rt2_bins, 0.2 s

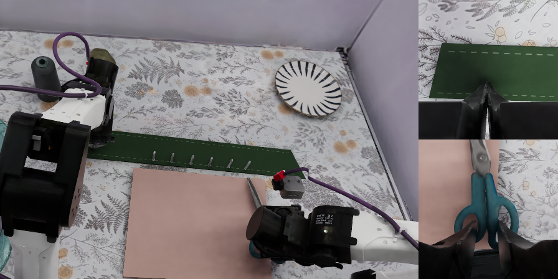R 141 -140 58, 53 -10 -84, -9 -99 5, 27. L 408 215 20, 40 -3 -92, -9 -100 -1, 0. Camera -112 203 858, 52 -25 -82, -13 -97 22

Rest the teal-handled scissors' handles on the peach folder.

0 127 143 126 127 127 119 255 128 128 128 128 128 128 255
